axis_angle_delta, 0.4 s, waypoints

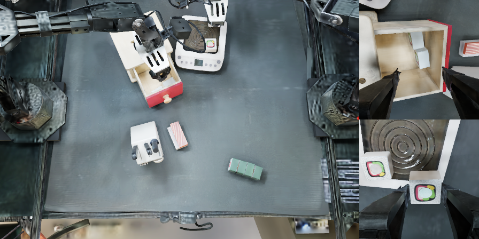R 268 -91 90, 1 -1 -100, 100 1 1, 36. L 79 80 130, -16 -18 -97, -88 -42 22, 50. Camera -282 14 964, 26 1 -97, -1 -100 -1

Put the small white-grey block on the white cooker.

right position: -0.4 0.1 0.2; rotation: 0.61 0.11 0.78 0.3; gripper: 3.0
left position: -0.5 0.2 -0.8; rotation: 0.70 -0.02 -0.71 1.7; gripper: 5.0
